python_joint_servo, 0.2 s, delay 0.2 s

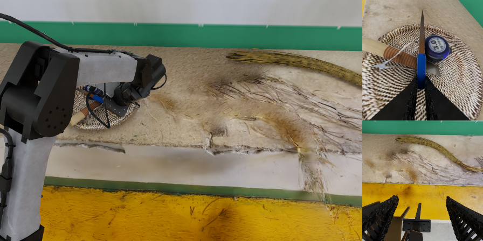R joints -13 76 100 -84 -7 -12, 276 -358 320, 49 2 -87, 1 -100 -1, 94. L joints -24 133 94 -55 -47 -103, 433 263 24, 26 68 -69, 96 -26 11, 14. Camera -46 -13 622, 58 7 -81, 7 -100 -3
right.servo_j([-0.230, 1.334, 1.738, -1.470, -0.124, -0.202])
right.gripper.move(0.094)
left.servo_j([-0.419, 2.314, 1.649, -0.959, -0.815, -1.802])
left.gripper.move(0.014)

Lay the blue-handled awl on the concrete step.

left.servo_j([-0.419, 2.210, 1.622, -0.955, -0.816, -1.802])
left.gripper.move(0.009)
